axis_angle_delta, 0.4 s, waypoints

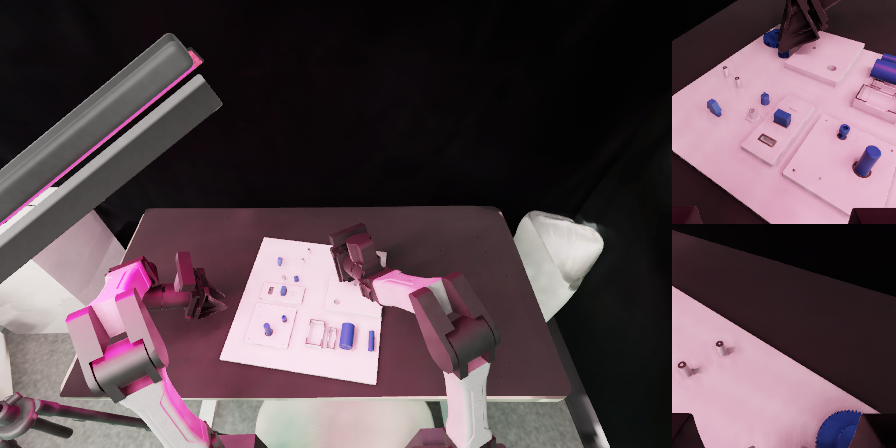R 471 -28 36, 76 35 -54, 42 -91 0, 32. L 347 286 76, 33 -82 -48, -93 -37 0, 28. Camera -89 2 882, 65 -1 -76, -3 -100 -1

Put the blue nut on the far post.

right position: -0.3 0.0 -0.6; rotation: -0.15 0.81 0.57 0.9; gripper: 3.3
left position: 0.1 0.0 0.0; rotation: 0.48 -0.87 0.13 0.4
